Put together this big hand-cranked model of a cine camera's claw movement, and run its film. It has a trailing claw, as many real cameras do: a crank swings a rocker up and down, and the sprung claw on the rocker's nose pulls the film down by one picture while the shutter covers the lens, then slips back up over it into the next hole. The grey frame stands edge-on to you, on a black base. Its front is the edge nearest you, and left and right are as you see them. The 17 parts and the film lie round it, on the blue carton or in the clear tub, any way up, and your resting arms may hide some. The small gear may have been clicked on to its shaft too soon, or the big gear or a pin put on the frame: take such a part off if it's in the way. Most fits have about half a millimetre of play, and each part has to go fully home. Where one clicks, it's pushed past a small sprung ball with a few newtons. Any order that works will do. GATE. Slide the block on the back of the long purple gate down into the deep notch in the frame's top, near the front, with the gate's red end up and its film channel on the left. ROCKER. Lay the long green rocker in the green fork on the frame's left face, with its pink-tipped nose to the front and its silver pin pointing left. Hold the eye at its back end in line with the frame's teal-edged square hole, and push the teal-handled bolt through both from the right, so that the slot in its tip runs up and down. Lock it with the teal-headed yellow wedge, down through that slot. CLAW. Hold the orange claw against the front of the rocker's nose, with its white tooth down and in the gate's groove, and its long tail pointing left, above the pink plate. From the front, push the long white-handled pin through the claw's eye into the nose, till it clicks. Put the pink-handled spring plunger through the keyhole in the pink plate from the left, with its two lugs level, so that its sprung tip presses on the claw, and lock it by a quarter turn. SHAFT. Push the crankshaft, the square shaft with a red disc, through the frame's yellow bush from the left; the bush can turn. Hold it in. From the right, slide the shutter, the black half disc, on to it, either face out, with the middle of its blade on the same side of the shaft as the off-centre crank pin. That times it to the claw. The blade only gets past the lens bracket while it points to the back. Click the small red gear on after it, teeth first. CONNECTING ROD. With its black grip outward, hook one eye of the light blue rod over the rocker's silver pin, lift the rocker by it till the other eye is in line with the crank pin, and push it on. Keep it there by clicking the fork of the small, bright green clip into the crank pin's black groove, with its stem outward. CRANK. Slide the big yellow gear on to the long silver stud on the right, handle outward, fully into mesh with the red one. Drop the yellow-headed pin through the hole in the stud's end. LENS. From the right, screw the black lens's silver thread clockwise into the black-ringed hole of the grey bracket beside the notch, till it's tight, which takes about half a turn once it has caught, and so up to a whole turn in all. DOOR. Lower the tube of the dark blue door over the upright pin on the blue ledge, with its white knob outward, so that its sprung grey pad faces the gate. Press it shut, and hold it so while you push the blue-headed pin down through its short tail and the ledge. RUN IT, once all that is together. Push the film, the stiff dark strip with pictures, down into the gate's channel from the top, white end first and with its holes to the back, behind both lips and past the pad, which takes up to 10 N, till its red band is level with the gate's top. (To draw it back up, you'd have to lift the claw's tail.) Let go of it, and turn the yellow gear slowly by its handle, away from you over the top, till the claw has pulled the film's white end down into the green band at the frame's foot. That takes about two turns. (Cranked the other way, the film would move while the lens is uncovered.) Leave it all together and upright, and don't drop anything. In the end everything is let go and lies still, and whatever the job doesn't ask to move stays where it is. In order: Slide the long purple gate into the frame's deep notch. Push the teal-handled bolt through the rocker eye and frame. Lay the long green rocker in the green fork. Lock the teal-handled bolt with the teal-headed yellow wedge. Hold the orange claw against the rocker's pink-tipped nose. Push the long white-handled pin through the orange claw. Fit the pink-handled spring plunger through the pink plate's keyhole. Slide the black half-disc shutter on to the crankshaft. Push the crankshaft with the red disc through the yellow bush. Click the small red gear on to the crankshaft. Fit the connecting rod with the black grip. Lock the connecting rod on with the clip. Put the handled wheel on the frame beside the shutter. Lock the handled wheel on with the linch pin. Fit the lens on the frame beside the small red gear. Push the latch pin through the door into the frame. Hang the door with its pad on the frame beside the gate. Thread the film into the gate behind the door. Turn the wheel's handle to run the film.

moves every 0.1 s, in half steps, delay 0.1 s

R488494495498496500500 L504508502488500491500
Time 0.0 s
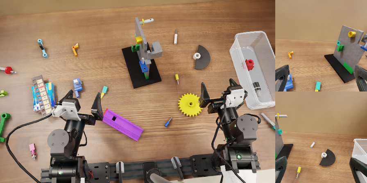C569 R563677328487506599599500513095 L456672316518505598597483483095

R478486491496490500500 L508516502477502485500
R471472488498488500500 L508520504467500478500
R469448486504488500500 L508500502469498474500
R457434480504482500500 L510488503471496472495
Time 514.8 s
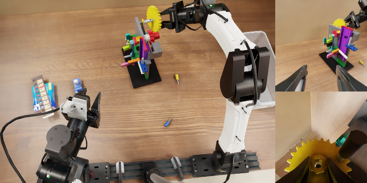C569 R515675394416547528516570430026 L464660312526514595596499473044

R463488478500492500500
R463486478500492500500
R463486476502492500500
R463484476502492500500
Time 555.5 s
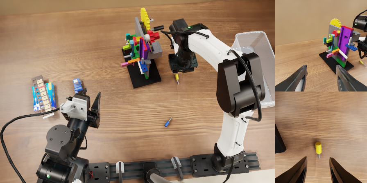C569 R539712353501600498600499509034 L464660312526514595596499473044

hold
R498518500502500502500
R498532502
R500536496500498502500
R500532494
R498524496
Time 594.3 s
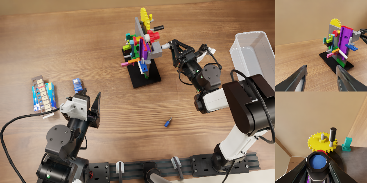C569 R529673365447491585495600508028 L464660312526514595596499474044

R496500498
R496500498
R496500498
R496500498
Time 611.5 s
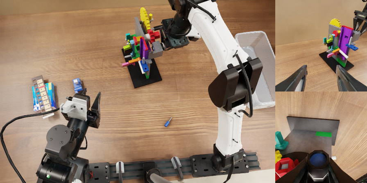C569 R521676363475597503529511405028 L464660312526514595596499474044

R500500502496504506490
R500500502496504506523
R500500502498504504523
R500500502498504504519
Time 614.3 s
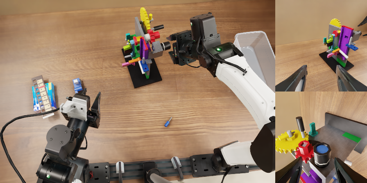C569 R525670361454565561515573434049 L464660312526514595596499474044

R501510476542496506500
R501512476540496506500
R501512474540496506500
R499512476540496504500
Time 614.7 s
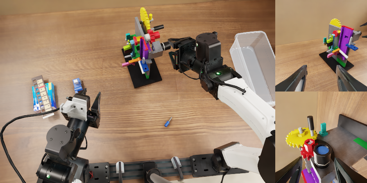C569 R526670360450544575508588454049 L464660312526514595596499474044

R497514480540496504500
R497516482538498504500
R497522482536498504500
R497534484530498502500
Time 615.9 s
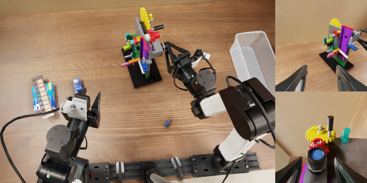C569 R524676361447494585495600504049 L464660312526514595596499474044

R483480511510498499500
R483482511508498496500
R486486507508498496500
R488488501508498496500
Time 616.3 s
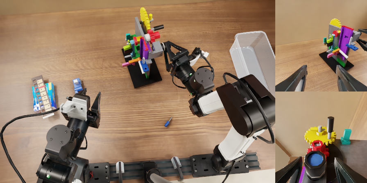C569 R523674363448492585494600505049 L464660312526514595596499474044

R488492499506498496500
R490488497506498496500
R490486497508498496500
R490486497508498496500
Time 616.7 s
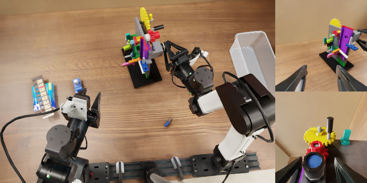C569 R523675364447493585495600505049 L464660312526514595596499474044

R490488497506498498500
R494490498
R498492498
R500494500
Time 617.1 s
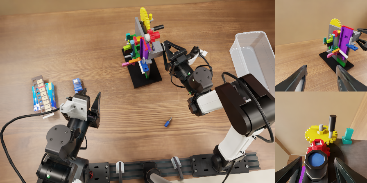C569 R522674363447492584496600507049 L464660312526514595596499474044

R500494500
R500494500
R500496498
R500496498
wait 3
R500498500500500500460
R500498500500502500460
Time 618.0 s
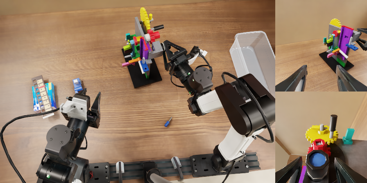C569 R521673363447491584496600508029 L464660312526514595596499474044

R500498500500502500472
R500500500500500500473
R502500500500500500473
R500500500500500500473
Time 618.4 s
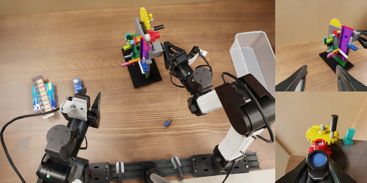C569 R521673363447491584496600508028 L464660312526514595596499474044

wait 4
R498500500490500497490
R494502498480498493490
R494500498474498493490
R496502500474498493490
R498502500472500495490
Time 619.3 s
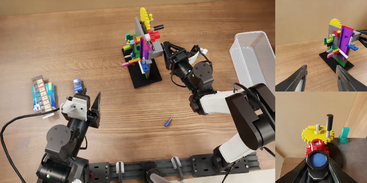C569 R521673363447506585501600494028 L464660312526514595596499474044

R502502502472500495490
R502502502472500495490
R502504502472500495490
R502504502470500494490
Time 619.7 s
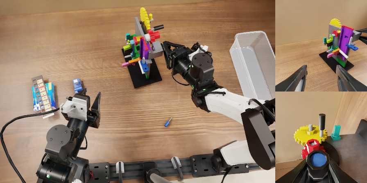C569 R521674363448523582507597478028 L464660312526514595596499474044

R502504502470500496490
R502504502470500496490
R500500500500500500490
R500500500500500500490
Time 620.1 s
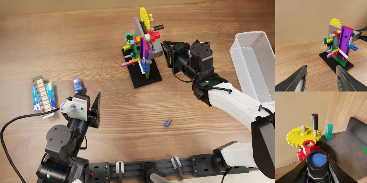C569 R521674364449535579511593465028 L464660312526514595596499474044

R502508498
R502504500
R502504500
R502504500
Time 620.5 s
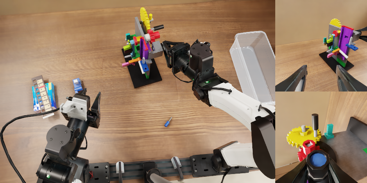C569 R521674364449534579510594466028 L464660312526514595596499474044

hold
R502504500498500500516
R502504500498500500516
R500504500498500500514
hold
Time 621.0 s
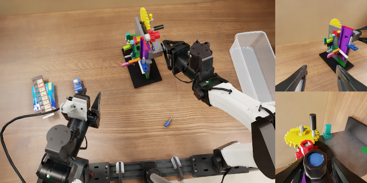C569 R521675363449536578511593465042 L464660312526514595596499474044

hold
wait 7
R509494486
R517488473
R524480457500498498500
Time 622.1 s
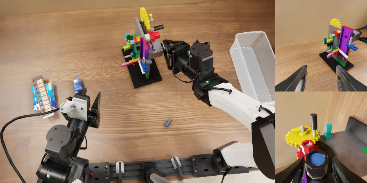C569 R522672363449534579510594466043 L464660312526514595596499474044

R529484445496496494500
R529474437497490484500
R526468431497482472500
R524450429500476464500
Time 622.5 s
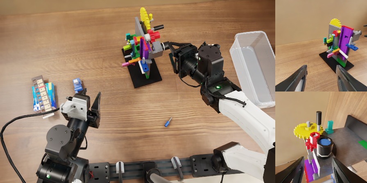C569 R527669352449542576517591462043 L464660312526514595596499474044

R520420433508472462500
R511430446516466465500
R504460458520460467500
R498504466516456467500
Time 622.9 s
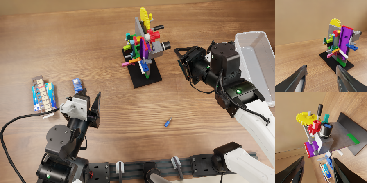C569 R529657343447548570538587468043 L464660312526514595596499474044

R490526467514454469500
R486526469518452471500
R488532469516452471500
R488540465514452471500
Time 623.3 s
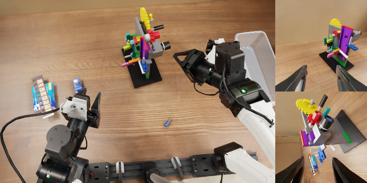C569 R528660339441552562555582485043 L464660312526514595596499474044

R488546465512450471500
R488548467512450471500
R490550467512450471500
R490546467513450473500
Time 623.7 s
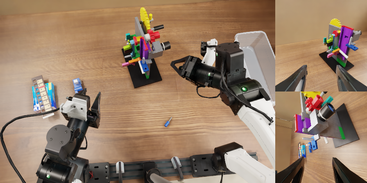C569 R527665335436557551568573503043 L464660312526514595596499474044

R490542467515452473500
R486540467515450473500
R484540465515450473500
R484536467515450475500
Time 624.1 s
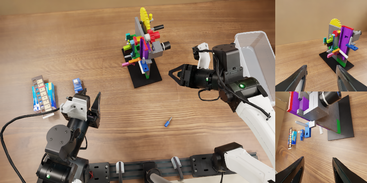C569 R527671330435564540575562523043 L464660312526514595596499474044

R486530469515450475500
R486528469517448475500
R486530469517448475500
R486530469517448477500
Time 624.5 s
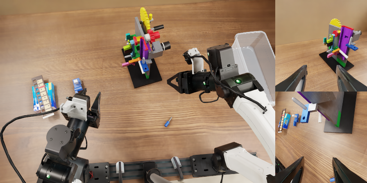C569 R526676326436571530575550544043 L464660312526514595596499474044

R486530469515450477500
R488532469515450475500
R489532471515452475500
R493534474517452473500
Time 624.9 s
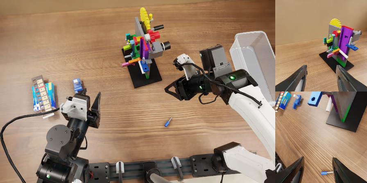C569 R524680321438576519567538564043 L464660312526514595596499474044

R495536474517454473500
R495536474516454471500
R497538474516454471500
R499538474516454471500
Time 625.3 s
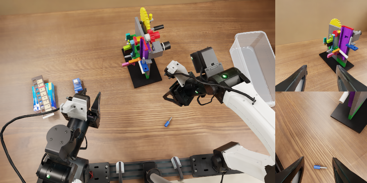C569 R523685317445582512554524581043 L464660312526514595596499474044

R501538474516456471500
R501538474514456471496
R501538474514456471500
R501538474514456469500
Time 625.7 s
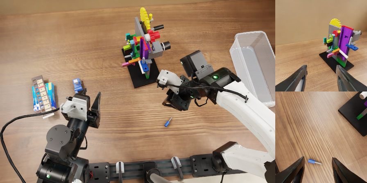C569 R522689313454588508537511592040 L464660312526514595596499474044

R503538474514456469500
R505538474514456469500
R505538476514458469500
R505538474512458469500
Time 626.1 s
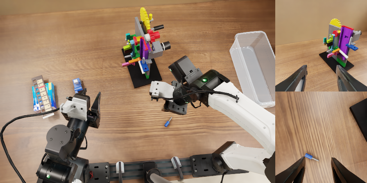C569 R521694310464593506516500599040 L464660312526514595596499474044

R507540474512458469500
R509540474512458469500
R509540472512456469500
R512542471512456467500
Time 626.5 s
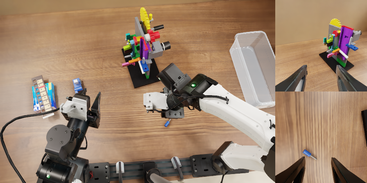C569 R520698307475597507493491599040 L464660312526514595596499474044

R514544471512458467500
R518546471510458466500
R521548473508458466500
R531548478504456470500
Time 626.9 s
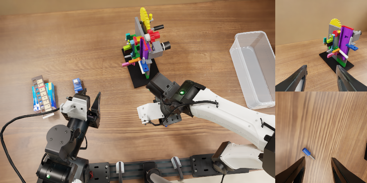C569 R519701304485598510471486595040 L464660312526514595596499474044

R539548480497454474500
R543546480493450476500
R541548478491446478500
R537540478491460482500
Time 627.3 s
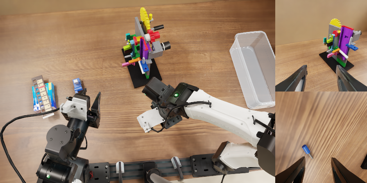C569 R520704303490599508448488585040 L464660312526514595596499474044

R539540476491464482500
R539538478491466482500
R539540478489466481500
R539538478489466481500
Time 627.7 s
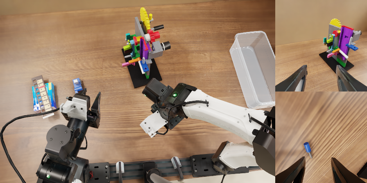C569 R522707303493600506434490575040 L464660312526514595596499474044

R541538476489466481500
R541538476489466481500
R539534478491474482500
R535530480491484484500
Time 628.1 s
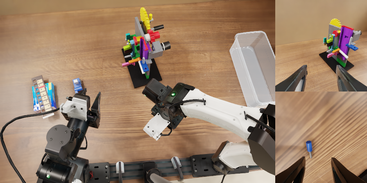C569 R523709303495600505423493564040 L464660312526514595596499474044

R533526480493492486500
R531524480493496488500
R531524480493498488500
R529524479493498488500
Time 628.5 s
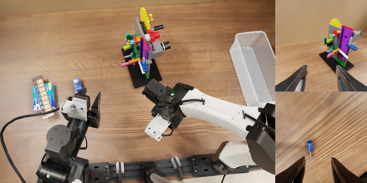C569 R524710302497600504421495561040 L464660312526514595596499474044

R523518485494498492500
R515510491496500494500
R508506494
R504502498
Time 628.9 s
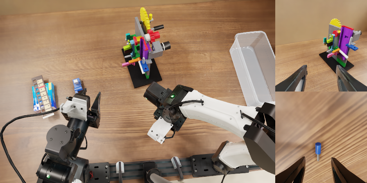C569 R527712301500600502420499561040 L464660312526514595596499474044

hold
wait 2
R500516500496500502500
R500530498494502506500
R500534498492500506500
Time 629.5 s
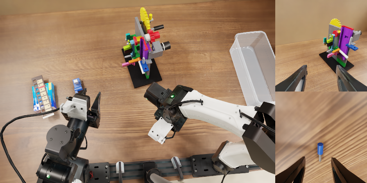C569 R529714300502600500421501561040 L464660312526514595596499474044

R494528498494500506500
R488524497496498508500
R488520495498498508500
R490514495498498506500
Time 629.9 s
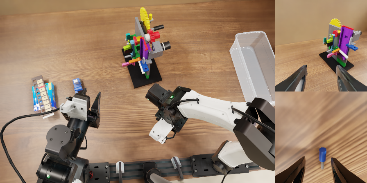C569 R529719300501600499421502562040 L464660312526514595596499474044

R488512495498498506500
R486514495498498506500
R486516495498498506500
R486514493498498506500
